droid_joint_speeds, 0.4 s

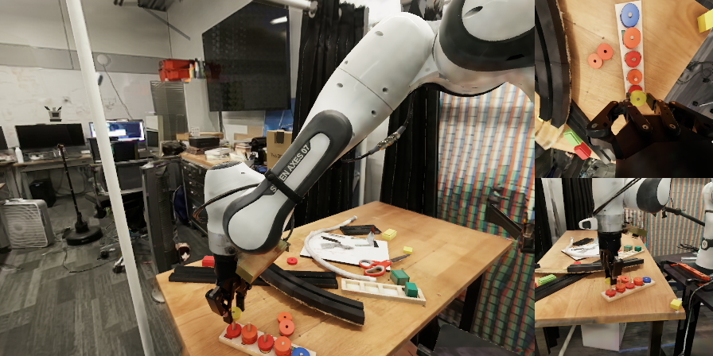R joints -10 23 27 -123 -17 142 17, 545 167 70, -1 -1 -100, -21 98 0, 35. Camera 134 462 512, 68 -68 -25, -71 -70 -2

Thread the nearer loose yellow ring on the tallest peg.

[0.02, 0.05, -0.03, 0.00, -0.04, 0.05, 0.03, 1.00]
